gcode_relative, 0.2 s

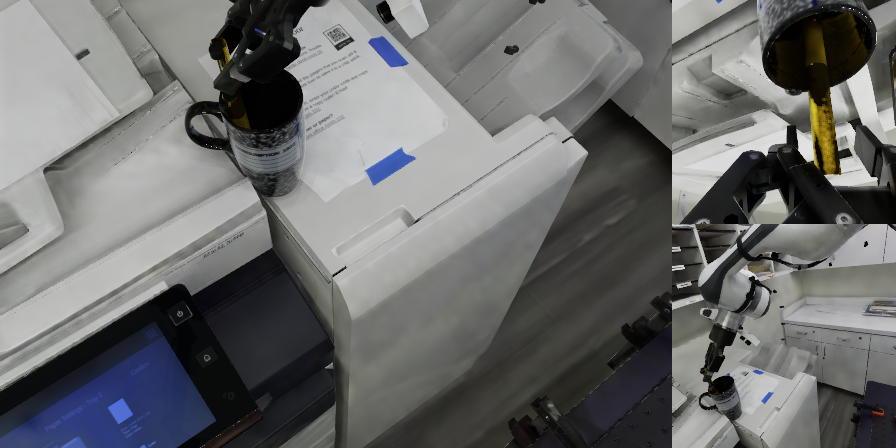R 634 190 215, 24 59 -77, -86 50 12, 49. Camera 194 413 780, 37 -30 -88, -63 -77 0

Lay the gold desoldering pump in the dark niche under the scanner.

G91 G1 X0.0 Y-0.4 Z-0.1 A0.0 B0.0 C0.0 S48.6
